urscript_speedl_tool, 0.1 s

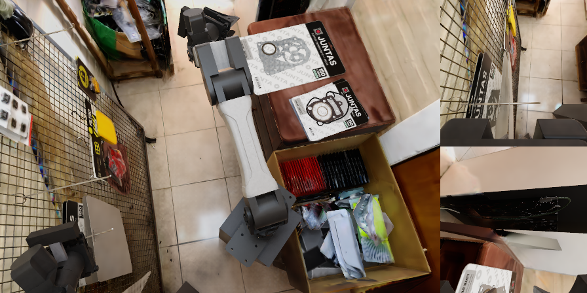R 54 779 683, 42 35 84, 22 -93 28, 48. L -326 780 -24, -18 81 56, 96 3 26, 14. Camera 889, 1 95 32, 100 -1 0

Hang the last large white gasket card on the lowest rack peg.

speedl(in_tool([-0.002, -0.228, -0.158, -0.52, 0.00, -0.11]), a=5) # right
rq_move(63) # right
speedl(in_tool([0.035, 0.105, -0.062, -0.08, 0.12, 0.03]), a=5) # left
rq_move(208) # left
